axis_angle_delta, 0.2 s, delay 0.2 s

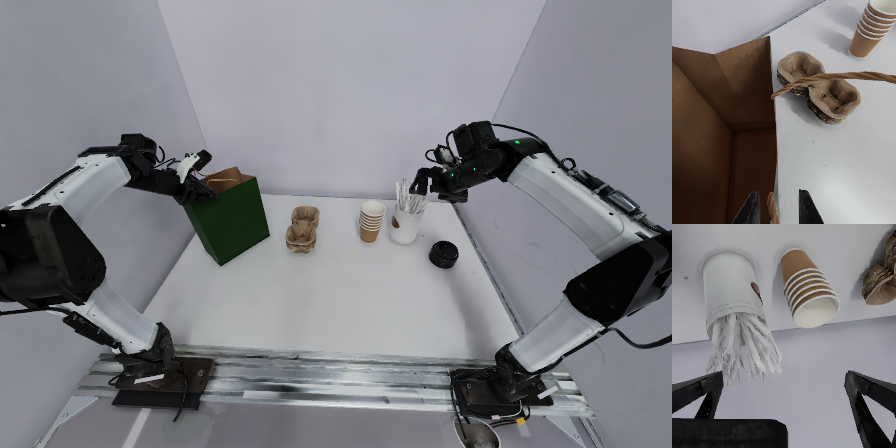R 388 -240 312, 58 29 -77, -14 96 26, 93. L 387 372 277, 53 -57 -63, -70 -71 5, 23. Camera -177 12 696, 74 0 -67, 3 -100 3

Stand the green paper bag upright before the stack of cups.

right position: 0.0 0.0 0.0
left position: 0.5 -0.1 -1.2; rotation: 0.47 0.42 0.78 2.0; gripper: 2.2
